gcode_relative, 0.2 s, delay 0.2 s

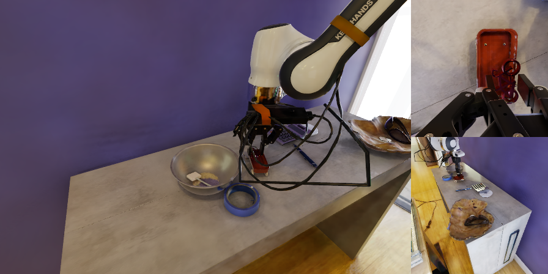R 515 362 65, 1 2 -100, 49 87 2, 33. Camera 143 754 443, 74 -42 -53, -51 -86 -3

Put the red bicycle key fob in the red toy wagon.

G91 G1 X0.0 Y0.0 Z0.0 A0.0 B0.0 C0.0 S18.2
